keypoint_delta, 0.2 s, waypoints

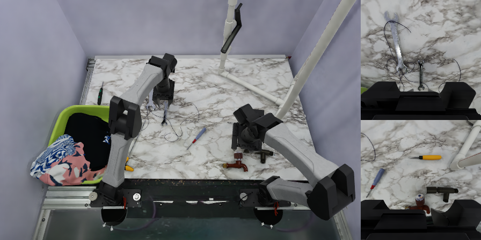R 255 851 332, 4 97 26, 99 -1 -13, 60. L -75 863 559, 2 99 13, 100 -1 -7, 41. Camera 948, 0 87 49, 100 0 0

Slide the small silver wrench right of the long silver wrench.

R500500500496500500505500499 L501506501495500499504500499
